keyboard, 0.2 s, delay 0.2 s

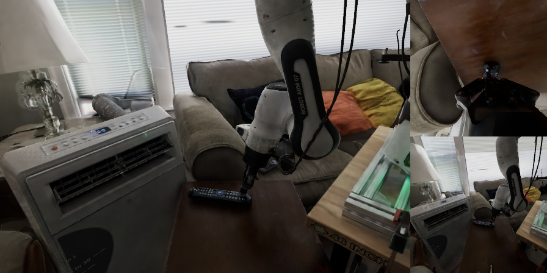R 97 479 577, -24 97 6, -26 0 -96, 0. Camera 524, -2 44 90, 100 6 0

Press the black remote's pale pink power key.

> f5
